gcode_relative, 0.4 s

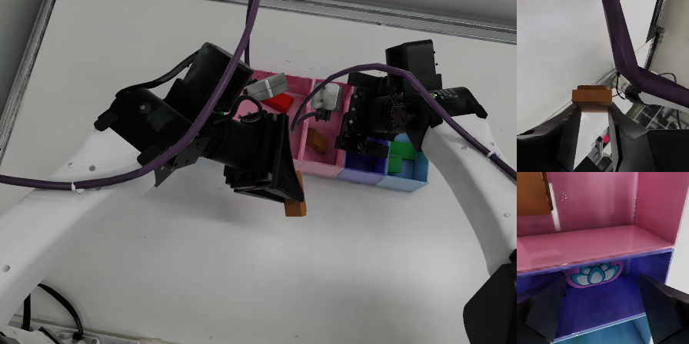R 494 -133 57, 28 35 -89, 96 -2 30, 79. L 307 -3 201, 3 -74 -67, 2 -67 74, 31. Camera 187 21 746, 25 4 -97, 17 -99 0

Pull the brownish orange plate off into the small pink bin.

T1 G91 G1 X-15.2 Y-5.2 Z41.5 A0.6 B2.1 C-2.7 S79.3
T2 G91 G1 X0.0 Y0.0 Z0.0 A0.0 B0.0 C0.0 S0.0
